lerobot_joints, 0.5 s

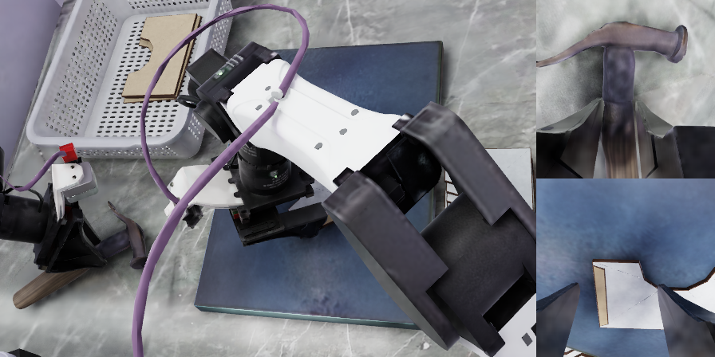R joints 48 124 103 -65 -17 -71, 274 25 61, -16 25 -95, 87 50 -1, 73. L joints 22 89 46 -51 36 76, 223 321 26, 17 -57 -80, -81 -54 21, 30. Camera -19 -189 717, 43 33 -84, 13 -95 -30
{"right_j1.pos": 47.5, "right_j2.pos": 124.1, "right_j3.pos": 103.3, "right_j4.pos": -64.6, "right_j5.pos": -16.6, "right_j6.pos": -71.0, "right_grip.pos": 85, "left_j1.pos": 22.4, "left_j2.pos": 89.4, "left_j3.pos": 45.6, "left_j4.pos": -50.9, "left_j5.pos": 36.0, "left_j6.pos": 76.4, "left_grip.pos": 34}

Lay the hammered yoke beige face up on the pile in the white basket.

{"right_j1.pos": 48.6, "right_j2.pos": 125.0, "right_j3.pos": 101.8, "right_j4.pos": -61.6, "right_j5.pos": -16.5, "right_j6.pos": -69.4, "right_grip.pos": 83, "left_j1.pos": 22.4, "left_j2.pos": 89.4, "left_j3.pos": 45.6, "left_j4.pos": -50.9, "left_j5.pos": 36.0, "left_j6.pos": 76.4, "left_grip.pos": 0}
